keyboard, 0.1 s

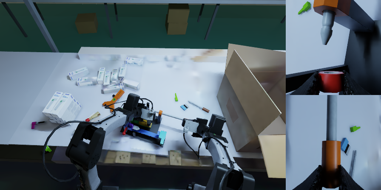R 269 755 402, -27 61 74, 23 -71 67, 20. L 22 766 482, 57 68 47, -12 63 -77, 28. Camera 872, -1 78 62, 100 1 0

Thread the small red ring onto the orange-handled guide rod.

R> x20 L> d1 e1 x28
